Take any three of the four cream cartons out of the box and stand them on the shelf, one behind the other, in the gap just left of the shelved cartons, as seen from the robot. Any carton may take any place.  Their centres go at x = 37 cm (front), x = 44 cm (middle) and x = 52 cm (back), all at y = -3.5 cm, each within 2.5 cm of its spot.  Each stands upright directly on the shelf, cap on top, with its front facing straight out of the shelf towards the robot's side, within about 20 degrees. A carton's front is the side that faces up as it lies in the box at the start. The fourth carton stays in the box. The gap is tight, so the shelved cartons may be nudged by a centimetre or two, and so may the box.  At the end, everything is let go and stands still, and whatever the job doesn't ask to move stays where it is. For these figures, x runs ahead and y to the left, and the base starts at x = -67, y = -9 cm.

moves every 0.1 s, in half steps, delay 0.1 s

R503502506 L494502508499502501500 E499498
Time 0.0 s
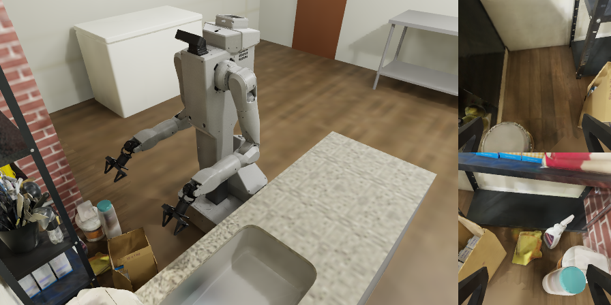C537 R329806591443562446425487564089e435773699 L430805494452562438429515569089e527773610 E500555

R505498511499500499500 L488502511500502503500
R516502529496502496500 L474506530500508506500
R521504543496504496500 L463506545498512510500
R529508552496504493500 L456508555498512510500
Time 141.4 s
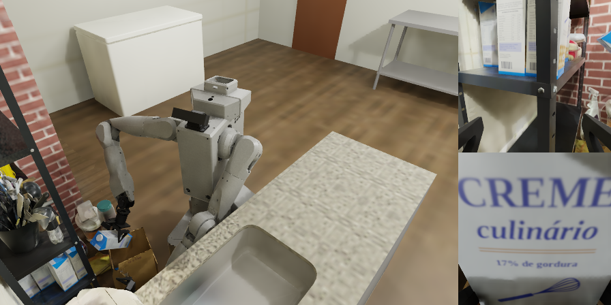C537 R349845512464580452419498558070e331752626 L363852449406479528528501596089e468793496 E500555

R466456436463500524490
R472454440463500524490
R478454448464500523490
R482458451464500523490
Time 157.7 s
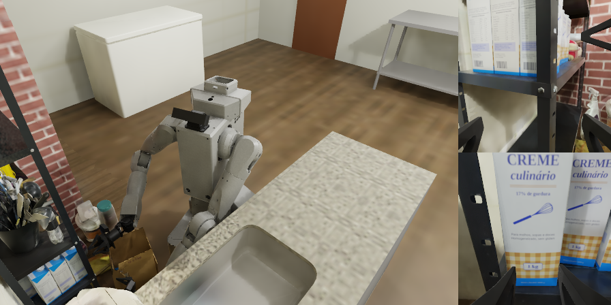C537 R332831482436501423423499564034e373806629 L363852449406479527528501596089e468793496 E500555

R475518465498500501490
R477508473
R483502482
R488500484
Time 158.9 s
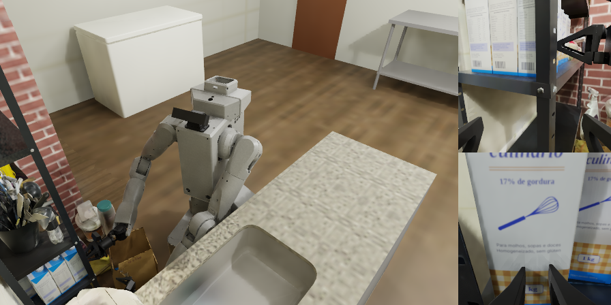C537 R324834473436498423423500564020e374810619 L362852449406479528528501596089e468793497 E500555

R479504479
R475504479
R473504480
R473504480
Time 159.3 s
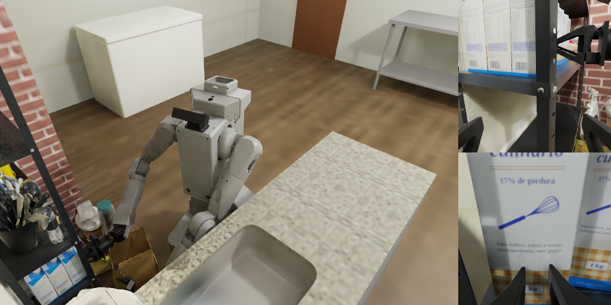C537 R322835469437498423423500563020e373811616 L362852449406479528528501596089e468793497 E500555

R470504479
R468504479
R468504479
R468504479
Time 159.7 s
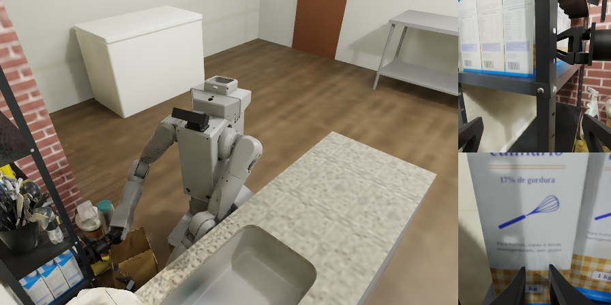C537 R319835466437498422422500563020e373811612 L362852449406479528528501596089e468793497 E500555

R474504486
R474504488
R475504489
R474504488
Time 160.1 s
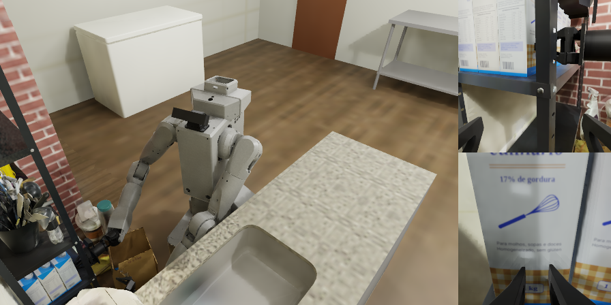C537 R318835464437498422422500563020e373811610 L362852449406479528528501596089e468793497 E500555

R475504489
R475504489
R475504489
R478504490
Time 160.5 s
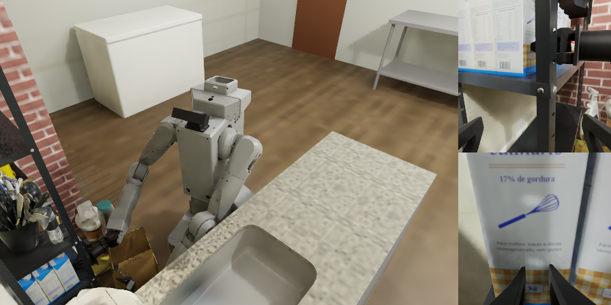C537 R317835462437498422422500563020e372812608 L362852449406479528528501596089e468793497 E500555

R477504493
R478504495505504497500
R480504496505502497500
R480504496
R480504496
R482504495
R482504495
R482504495
R482504495
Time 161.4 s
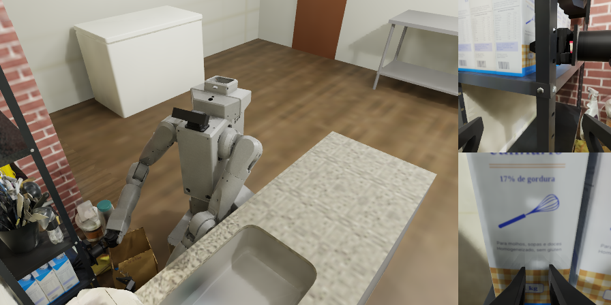C537 R316835462437498422422500563020e372812608 L362852449406479528528501596089e468793497 E500555

R482504495
R482504495
R482504495
R488504503
R497504512
R517502532
R537498551
R533504542
